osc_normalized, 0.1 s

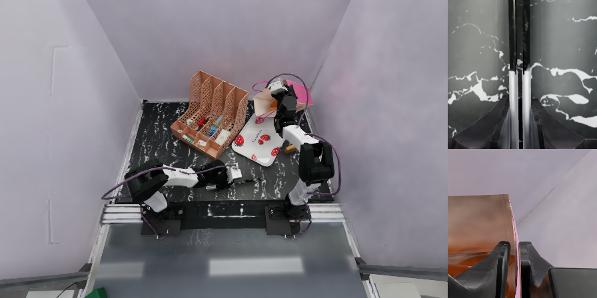R 524 -306 330, 96 -19 21, -28 -68 68, 5. L 139 -14 19, 11 -72 -68, -98 -17 3, 13. Camera -196 10 951, 51 0 -86, 0 -100 -1

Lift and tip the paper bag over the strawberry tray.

[0.002, 0.028, -0.030, -0.087, 0.015, 0.079, 1.00, 0.000, 0.002, 0.000, 0.006, 0.001, 0.007, 1.00]
